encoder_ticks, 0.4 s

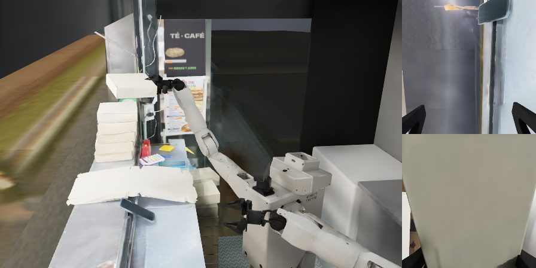R joints -8 -101 -64 53 4 33 65, 312 -837 503, 99 -9 9, -8 15 98, 62. L joints -39 95 71 -147 23 22 14, 401 114 144, 75 -67 1, 1 0 -100, 89. Torso joints -590. Base. Head -52 9. Camera 1191 1175 980, -50 -80 -34, -85 53 0
1954,899,1322,2652,2093,2424,2788,62,1609,3133,2855,381,2315,2303,2210,89,-590,0,0,2048,1455,2152

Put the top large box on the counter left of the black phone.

2029,880,1329,2766,2049,2383,2688,58,1609,3133,2855,381,2315,2303,2210,89,-590,0,0,2048,1455,2152
